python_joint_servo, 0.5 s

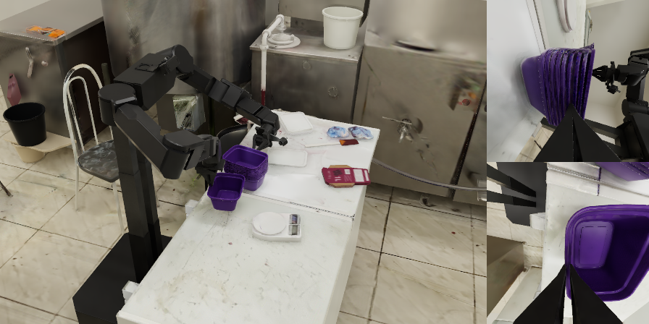R joints -87 35 116 -119 -68 12 67, 296 -111 134, 0 0 -100, 98 21 0, 6. L joints 25 -44 -38 87 120 0 -75, 368 169 120, -15 -92 -35, -7 -34 94, 0. Camera 934 -1451 1240, -29 77 -56, 93 36 0
right.servo_j([-1.522, 0.603, 2.032, -2.074, -1.187, 0.206, 1.161])
right.gripper.move(0.006)
left.servo_j([0.439, -0.767, -0.670, 1.525, 2.087, -0.008, -1.308])
left.gripper.move(0.000)

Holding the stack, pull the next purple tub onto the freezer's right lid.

right.servo_j([-1.402, 0.606, 2.010, -2.005, -1.090, 0.214, 1.142])
right.gripper.move(0.000)
